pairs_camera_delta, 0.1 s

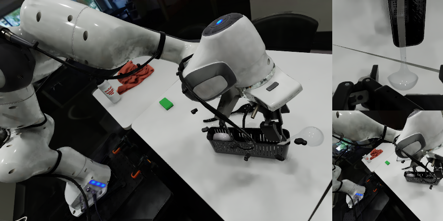R 327 43 447, 67 59 46, 42 -80 43, 89. Camera 647, -42 -65 -63

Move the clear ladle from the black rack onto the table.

position x=+2 y=+1 z=+1 rotation rx=+0.0 ry=+0.1 rz=-0.1 grip=-3
